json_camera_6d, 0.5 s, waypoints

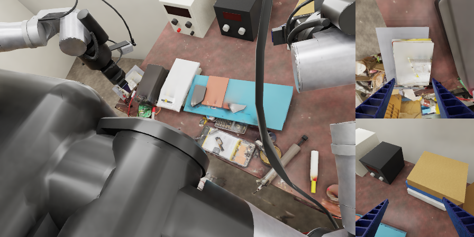R 291 -211 538, 26 -54 80, 93 -8 -35, 103. L -194 -119 906, 34 38 86, 64 57 -51, 71. Camera 705, -34 -38 -86
{"right": {"position": [0.291, -0.211, 0.538], "rotation": [-0.260, -0.835, -0.485, 0.931, -0.084, -0.355], "gripper": 0.103}, "left": {"position": [-0.194, -0.119, 0.906], "rotation": [0.688, -0.724, 0.049, 0.641, 0.575, -0.509], "gripper": 0.071}}

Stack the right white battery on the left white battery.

{"right": {"position": [0.291, -0.211, 0.538], "rotation": [-0.260, -0.835, -0.485, 0.931, -0.084, -0.355], "gripper": 0.103}, "left": {"position": [-0.224, -0.154, 0.830], "rotation": [0.689, -0.723, 0.045, 0.639, 0.578, -0.508], "gripper": 0.103}}
